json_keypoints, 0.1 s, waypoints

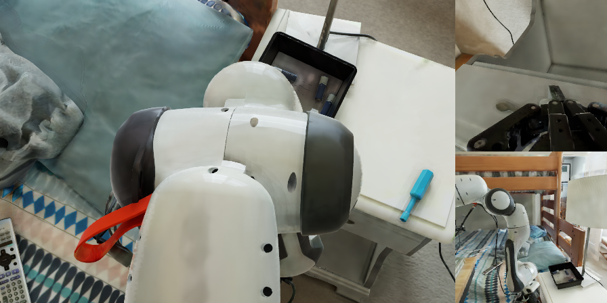R 512 -19 14, 39 -50 -77, 26 86 -43, 0. Camera 135 13 1123, 38 15 -91, 36 -93 0
{"arm": {"points": [465.5, 41.4, 107.0, 509.7, -27.5, 18.6, 514.9, -10.1, 9.9]}}

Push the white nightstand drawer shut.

{"arm": {"points": [466.3, 37.2, 109.3, 510.4, -32.7, 21.7, 515.6, -15.5, 12.9]}}
